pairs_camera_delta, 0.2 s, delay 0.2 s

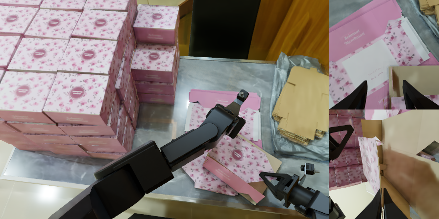R 305 204 714, -64 -34 69, 36 66 66, 2. L 219 39 785, 39 5 92, 76 55 -35, 48. Camera 834, -6 -47 -88

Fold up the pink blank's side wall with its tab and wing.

R: position x=+0 y=+0 z=+0 grip=-2 | L: position x=+11 y=-6 z=-1 rotation rx=-1.1 ry=-1.6 rz=+0.1 grip=+2
